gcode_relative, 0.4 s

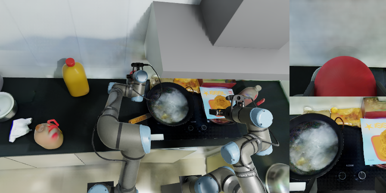R 378 -353 426, 49 2 -87, 0 -100 -2, 88. L 787 61 149, 57 1 -82, 3 -100 1, 84. Camera 14 211 1292, 46 -16 -87, -7 -99 14

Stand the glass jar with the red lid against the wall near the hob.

T2 G91 G1 X15.8 Y-12.7 Z-19.4 A0.0 B0.0 C0.0 S44.1
